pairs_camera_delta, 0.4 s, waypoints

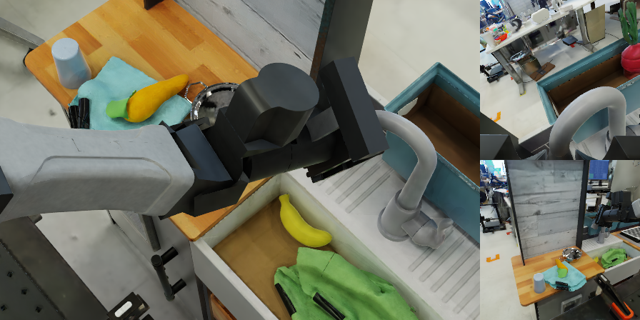R 133 -33 778, 82 -22 52, 33 93 -14, 34. Camera 822, 0 -47 -88

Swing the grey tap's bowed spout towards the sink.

position x=+2 y=+1 z=-3 rotation rx=-0.5 ry=+0.4 rz=+0.1 grip=-16
